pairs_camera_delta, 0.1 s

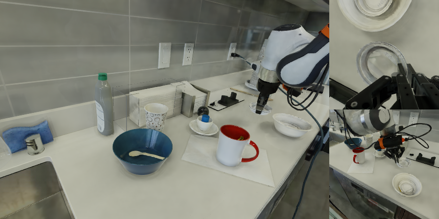R 408 3 766, 11 73 67, -54 61 -58, 11. Camera 393, 8 -90 -43

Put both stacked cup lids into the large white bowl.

position x=+1 y=-1 z=-2 rotation rx=-0.1 ry=-0.1 rz=+0.1 grip=+1
